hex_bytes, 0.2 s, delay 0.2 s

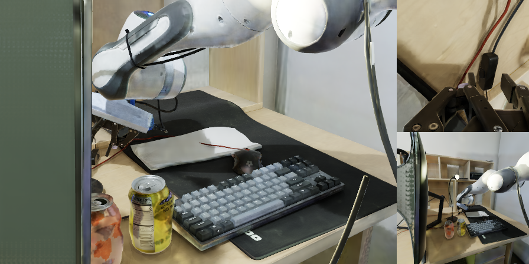R -227 449 1038, -39 90 20, -92 -39 -3, 40. Camera 484, 0 37 93, 100 0 0

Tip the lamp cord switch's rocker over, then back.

7D47FF7AD800800800006
